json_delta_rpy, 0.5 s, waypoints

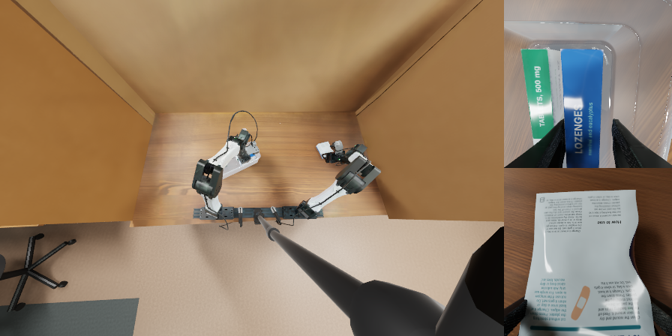R 375 -491 30, 56 23 -80, 26 -96 -10, 76. L 331 75 74, 7 -19 -98, -89 -45 2, 39. Camera -19 43 922, 32 -1 -95, -1 -100 0

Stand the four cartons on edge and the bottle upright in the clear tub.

{"right": {"position": {"x": -8.4, "y": 70.2, "z": 48.4}, "rotation": {"roll": 2.3, "pitch": -0.9, "yaw": 11.3}, "grip": 0.70}, "left": {"position": {"x": -7.0, "y": -27.5, "z": 58.4}, "rotation": {"roll": -0.2, "pitch": -12.4, "yaw": -8.5}, "grip": 0.58}}
